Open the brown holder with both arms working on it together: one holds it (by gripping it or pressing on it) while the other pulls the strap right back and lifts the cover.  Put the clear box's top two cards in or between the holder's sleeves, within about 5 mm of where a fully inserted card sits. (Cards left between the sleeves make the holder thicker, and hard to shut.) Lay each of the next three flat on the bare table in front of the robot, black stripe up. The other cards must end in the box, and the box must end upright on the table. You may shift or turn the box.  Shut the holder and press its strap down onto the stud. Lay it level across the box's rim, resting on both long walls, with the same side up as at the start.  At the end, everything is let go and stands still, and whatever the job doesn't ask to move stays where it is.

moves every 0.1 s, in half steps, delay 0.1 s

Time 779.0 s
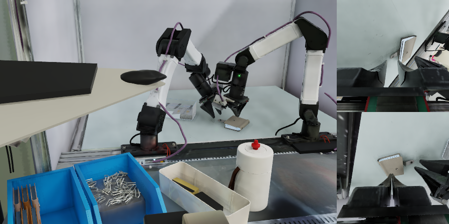C520 R571622565489599509432486572000 L557628586560578483566440456030

R467504499498492502500 L504500497
R467504499498492502500
R469504496498492502500
R473504496496492503500
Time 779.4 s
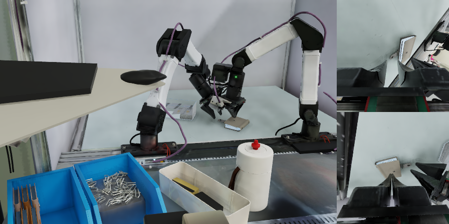C520 R568623565489599508431486571000 L557629585561577482566438456030

R477500497496494503500
R483498496498494502500
R485498496
R487498496
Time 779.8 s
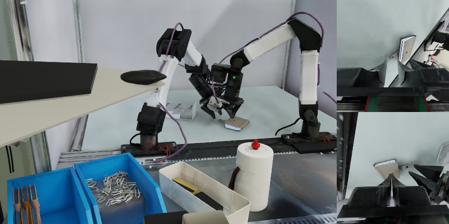C520 R566624565488599508430486570000 L557629585561577482566438456030

R487498496
R490498497
R493498497
hold
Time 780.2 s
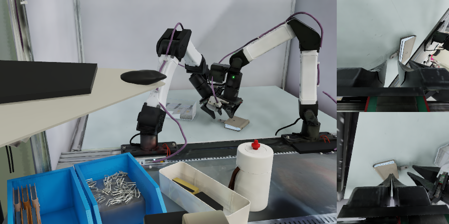C520 R565623565487599508429486569000 L557629585561577482566438456030

hold
hold
hold
hold
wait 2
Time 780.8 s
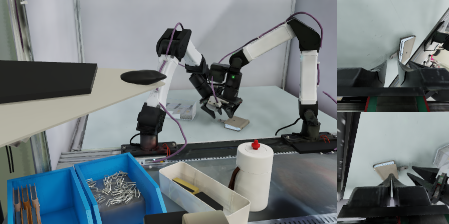C520 R565623565487599507428486568000 L557628585561577482566438456030

hold
R500510498507502493500 L499508496498502502500
R497518494516504487500 L499516490495506505500
R495524493524506482500 L503520490495506505500
R497524496530510481500 L506522485496504503500
R501522508525512488500 L512514482
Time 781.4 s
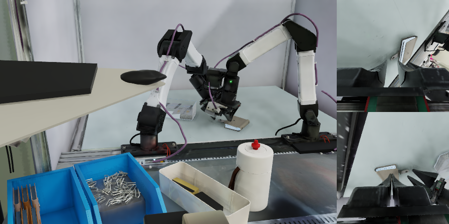C520 R563627562493599511426488566000 L557630585560578480566438458030

R504520516519512495500 L517508481
R508516513510512499500 L519506481
R511516506506510499500 L519506481
R516522502501508496500 L519502479
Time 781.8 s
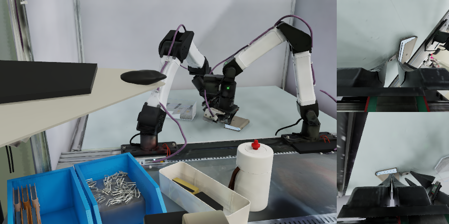C520 R562629561497599517426486566000 L560631584559578479566438457030

R520526499499508494500 L523496476
R520526501499506494500 L528488470
R520524501499506494500 L531478465
R520524501499506494500 L531470465
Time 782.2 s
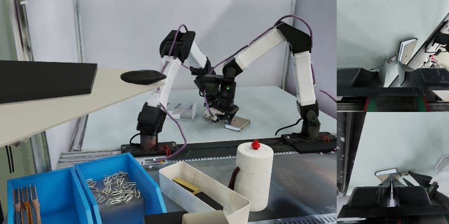C520 R562629561497599517427486567000 L562631582558579480567440457031

R520524501499506494500 L530462469
R520524499499506494500 L527458476
R520524499499504494500 L525454480503500495500
R518524499499504494500 L520458485505500495500
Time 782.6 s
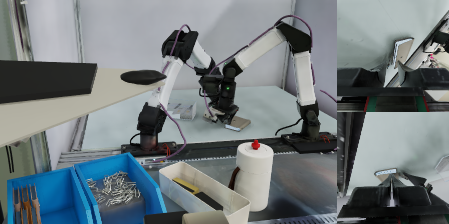C520 R562629561497598517427486567000 L566630579557579478567439458031

R518522499499504494500 L522464485505500495500
R518522499499504494500 L520466487505500495500
R518522499499504494500 L523464489505500493500
R518522499499504494500 L522464487507502493500
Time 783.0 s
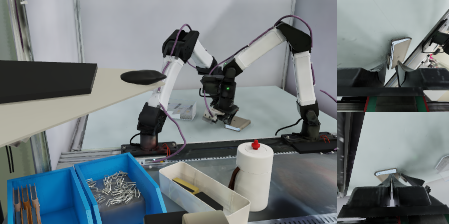C520 R562629561497598517427486567000 L567630577556580478568440458031

R518522499499504494500 L526464486507502491500
R518522499499502494500 L530466483507502491500
R518522497499502494500 L530464483506502489500
R518522497499502494500 L528464484504502487500
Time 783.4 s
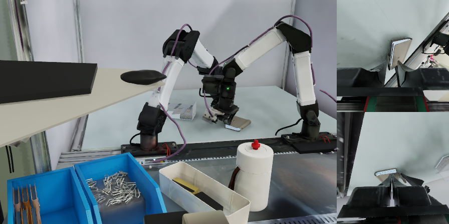C520 R562629561497598518428486568000 L568630577555581479570442458031

R518522497499502494500 L526462486504504487500
R518522497497502494500 L526462486504504485500
R518522497497502494500 L526462486504504485500
R518522497497502494500 L526462486504504485500
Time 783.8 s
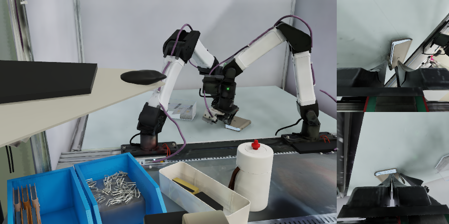C520 R562629561497598518428485568000 L568630577554581479570442458031

R518522497497502494500 L524464486504504487500
R518522497497502494500 L518468487502504488500
R518522497497502494500 L511480490499502492500
R518522495497502494500 L505490491495500495500
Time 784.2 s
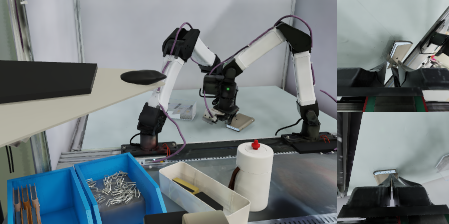C520 R563629562497598519428485568000 L571627576557580482568442455032

R516522496497502494500 L503492492495500495500
R516522496495502495500 L503492492495500495500
R516522496495502495500 L503492492495500497500
R516522496495502495500 L501492494493500497500
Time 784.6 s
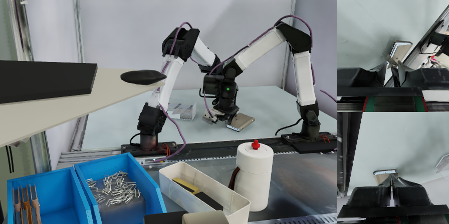C520 R563629562497598519428485568000 L571627576558580482567441455032

R516522496495502495500 L501494494493500497500
R516522496495502495500 L501494494494502499500
R516522496495502495500 L501496494
R516522496495502495500 L499496494
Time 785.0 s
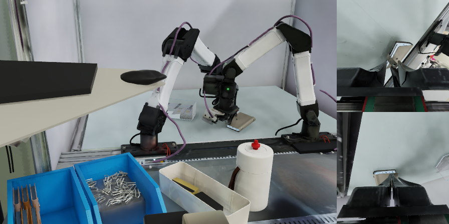C520 R563629562497598519428485568000 L571626576559579482566440455032

R516522496495502495500 L499496496
R516522496495502495500 L499498496
R516522496495502495500
R516522496495502495500 L496506503
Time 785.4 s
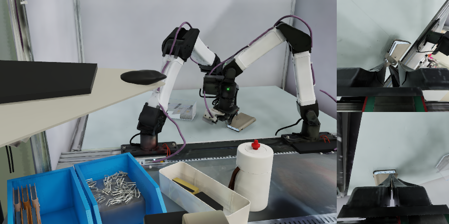C520 R563630562498598519428485568000 L572624573561576477564436458032

R513520494493502497500 L487522522512496510500
R511520494493500497500 L485528533518494512500
R511520494493500497500 L485528535518494512500
R511520494493500497500 L485528533518494512500
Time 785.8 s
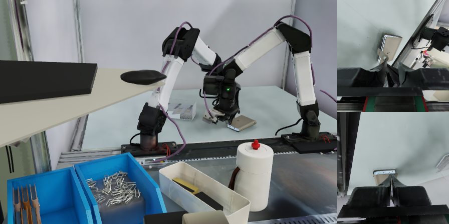C520 R563630562498598520428485568000 L573622570562573472562432460032

R511520494493500497500 L486528530518496512500
R511520492493500497500 L488526526516496512500
R511520492493500497500 L489524522514496510500
R511520492493500497500 L488520516509498509500
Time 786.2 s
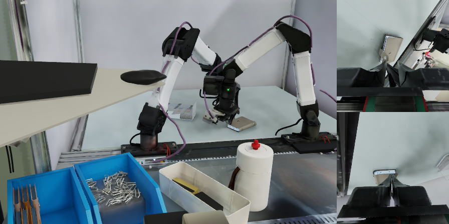C520 R564630562498598520428485568000 L573623573561576476564435458032

R509520491492500497500 L491516509505498505500
R509520491492500497500 L493514507505500505500
R509520491492500497500 L495512505
R509520491492500497500 L496510503
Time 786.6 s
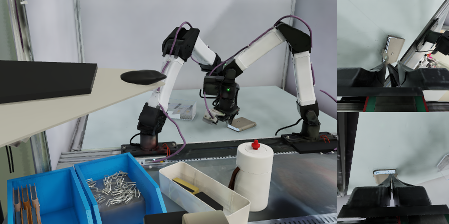C520 R564630562498598520428485568000 L572624574559578479565438457031

R509520491492500497500 L498508500
R509520491492500497500 L500506498
R509520491492500497500 L501504496
R509520491492500497500 L503502495
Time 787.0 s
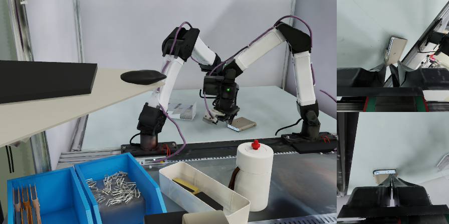C520 R564630562498598520428485568000 L571625575558579481567440455031

R509520491492500497500 L505500493
R509520491492500497500 L505500493
R505508495498500500500 L500500500495512497500
R502496498503500504500 L495502507495524497500
R502486500506512499500 L498504512496536499500
R503478504510524497500 L501502520496544499500
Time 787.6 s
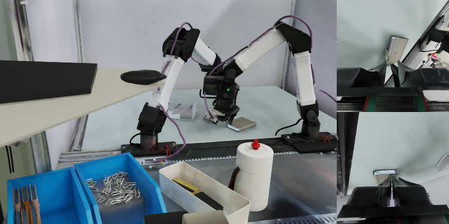C520 R564630562498598521428485568000 L571626576557579478564441451031

R508478513513534492500 L510498513495550497500
R511476523515540490500 L510490497492552497500
R520480527515540490500 L501484480488540500500
R525484533515540492500 L491480469484526502500
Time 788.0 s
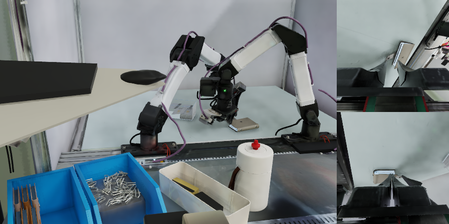C520 R564630563505597524437484576000 L574629583552580470551443436031

R524494529513530492500 L482480460481514505500
R524504527513520492500 L486480462481506505500
R523508521509512491500 L493484469482504503500
R522512515505510491500 L496484470484502502500
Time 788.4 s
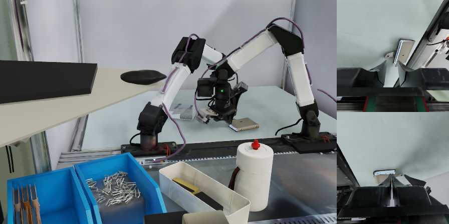C520 R564630564507597524446483583000 L573628582550580466547442433031

R522518511503508492500 L496486474486502502500
R523522507501508492500 L495490477488500502500
R525522506499508490500 L499492478490500503500
R525522508499508490500 L503492479494500503500
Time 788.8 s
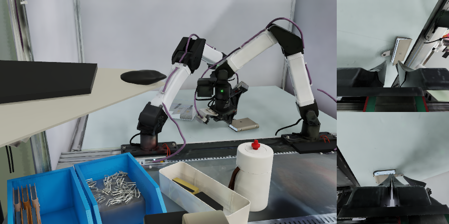C520 R564630564507597525447483583000 L573626580550578462546439435031

R525520508501508490500 L507494481
R525520508501506490500 L512494482
R525520508501506490500 L510492486
R525520508501506490500 L508492487
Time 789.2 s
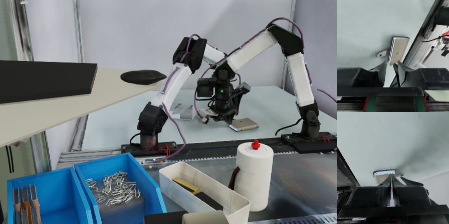C520 R564630564507597525447483583000 L574626577548578460545438435031

R525520508501506490500 L508494487
R525520508501506490500 L506494487
R525520508501506490500 L504494489
R525520508501508490500 L501492496
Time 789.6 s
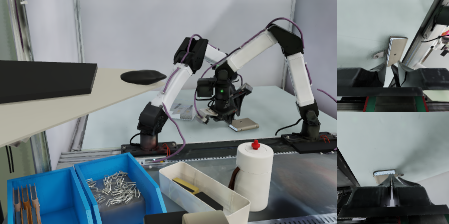C520 R564630564507597525447483583000 L575626574547578458545438436031

R525520508501506490500 L502490502504494499500
R525520508501506490500 L501488504504494497500
R525520508501506490500 L501488504504494497500
R525520508501506490500 L501488504504494497500
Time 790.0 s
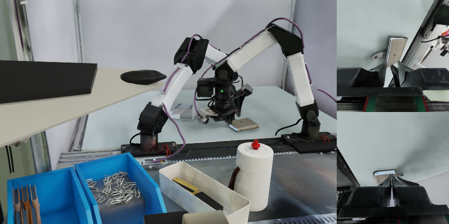C520 R564630564507597525447483583000 L576627574547578458546438437031

R525520508501506490500 L501486504506496497500
R525520508501506490500 L503480508506496497500
R525520508501506490500 L503482508506498497500
R525520508501506490500 L501492506
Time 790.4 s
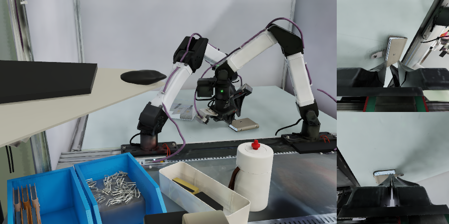C520 R564630564507597525447483583000 L576626574548577459547438437031

R525520508501506490500 L498502502
R525520508501506490500 L496506503
R525520508501506490500 L496506501
R525520508501506490500 L498506500
R525520508501506490500 L498506500
R525520508501506490500 L498506500
R525520508501506490500 L498506500
R525520508501506490500 L498506500
R525520508501506490500 L498506500
R525520508501506490500 L498506500
R516522496495492495500 L491504507498496500500
R503522481488478500500 L484502514496494499500
R507522481488464500500 L477500522495490497500
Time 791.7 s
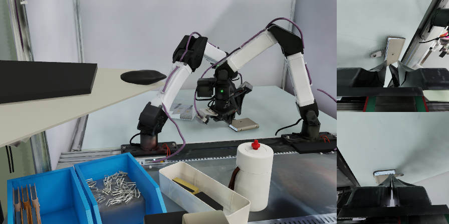C520 R564630564507597525447483583000 L576624574549577460546438437031

R511522480488454500500 L473498524493488495500
R513522480488450498500 L471496524493486493500
R515524480487446496500 L477490522492488489500
R519524479487446494500 L483484519492488487500
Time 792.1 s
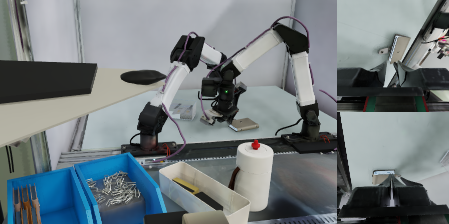C520 R564630563501597526432481571000 L571626578551577462551437441031

R521524479487446492500 L487476520493488483500
R521524481487454492500 L487474520493488483500
R523524480486460490500 L485472520493488483500
R521524481486474490500 L485472520493488483500
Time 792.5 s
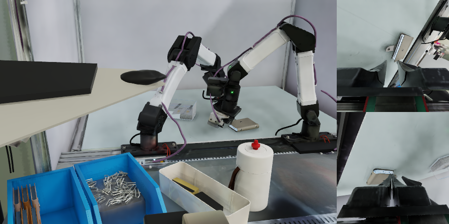C520 R564630563494597526418481554000 L568627582555575463552434446031

R521524481486482490500 L485474520493488483500
R515514490491490493500 L488480518495488482500
R510504497495492497500 L492484513495490482500
R506498501498494498500 L496486511496492484500
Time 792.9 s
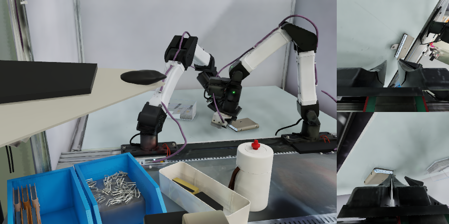C520 R564630563494597525414482548000 L564627585559572464554431451031

R506498501 L501480508498494486500
R506492501 L501482508498494486500
R506488501 L499488506498492486500
R506482501 L497490507496492486500
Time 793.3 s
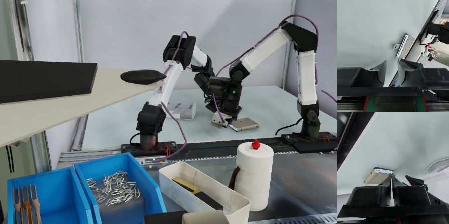C520 R564630563494597525414482547000 L563627587562570465553430453031

R506480501 L497488508496492486500
R506476501 L503480510500494486500
R504470501 L507480503500496488500
R502470502 L506480499499498490500
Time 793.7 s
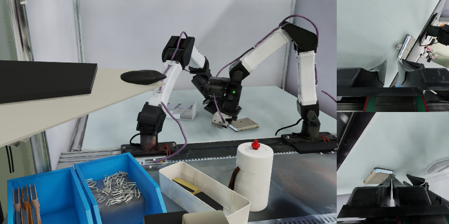C520 R564630563494597525413483547000 L562629588564569466553428455031

R502470502 L506478499499498490500
R502468502 L506476499499498490500
R502468502 L506478499499498492500
R502470502 L504482501501500494500
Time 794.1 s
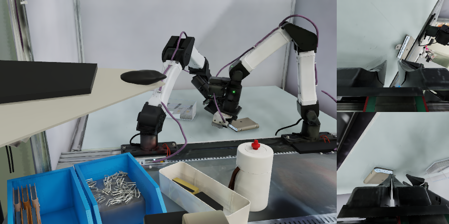C520 R564630563494597524413483547000 L562628587566567466552427456031

R502470502 L502490502
R502470502
R503472504 L498504500
R497474505503498506500 L498504500
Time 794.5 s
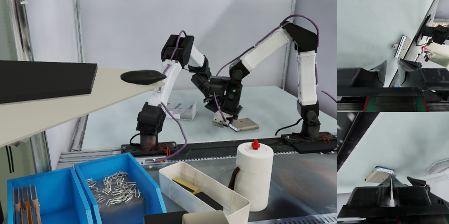C520 R566629562496597522413485547000 L563626588568566467550426456031

R489480508505498507500 L498506500
R489488506505500505500 L498504500
R491496505 L500504500
R494500503 L500504500
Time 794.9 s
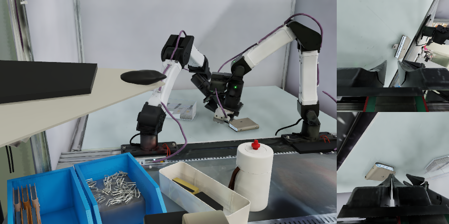C520 R565626562493597522413483546000 L563626588568566467551426456031

R498502502 L498504500
R500504502 L498504500
R500504502 L500504500
R502504502 L500504500
R502504502 L500504500
